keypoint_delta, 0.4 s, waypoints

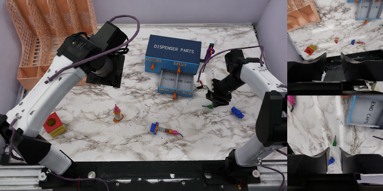R 291 849 462, -43 90 3, 6 0 100, 35. L -112 651 422, 6 89 45, 99 1 -16, 52. Camera 917, 1 87 50, 100 -1 0

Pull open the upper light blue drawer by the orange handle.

R498499487494498499536516496 L620600545494458558530460552
